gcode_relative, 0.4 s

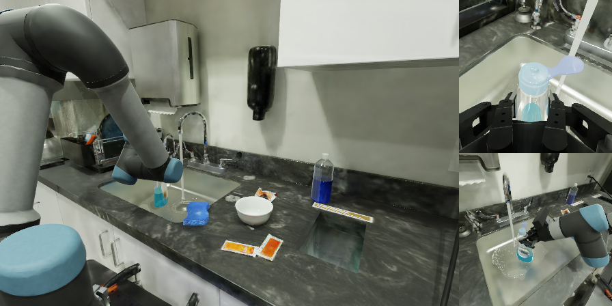R 535 352 80, 63 43 -65, 56 -83 0, 33. Camera -90 -431 413, 80 53 -28, 55 -84 -1

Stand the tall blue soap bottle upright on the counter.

G91 G1 X29.9 Y-73.0 Z55.1 A0.2 B0.1 C-15.4 S0.0
